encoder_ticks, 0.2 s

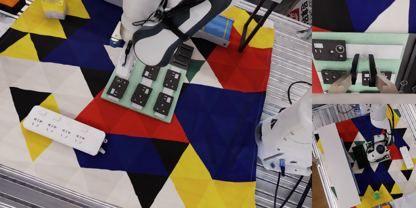R joints -6 23 -1 -134 4 157 32, 511 -69 39, 1 2 -100, 2 -100 -2, 15. Camera 399 423 743, -1 -49 -87, -94 -30 18
1980,2312,2031,525,2099,3837,2410,15

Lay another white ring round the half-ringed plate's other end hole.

2055,2290,2015,503,2072,3832,2501,10
